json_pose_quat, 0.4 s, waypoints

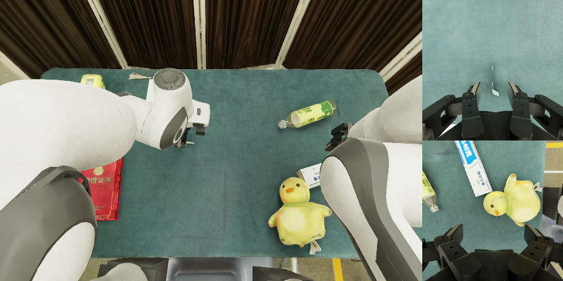R 331 -247 306, 2 -2 -100, -100 -3 -2, 85. L 474 131 68, 0 0 -100, -100 -2 0, 40. Camera 157 17 846, 37 2 -93, 9 -100 1
{"right": {"position": [0.331, -0.247, 0.306], "rotation": [0.001, 0.718, -0.696, 0.012], "gripper": 0.085}, "left": {"position": [0.474, 0.131, 0.068], "rotation": [0.001, 0.714, -0.700, -0.001], "gripper": 0.040}}

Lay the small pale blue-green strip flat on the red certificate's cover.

{"left": {"position": [0.477, 0.131, 0.051], "rotation": [0.002, 0.720, -0.694, -0.002], "gripper": 0.034}}
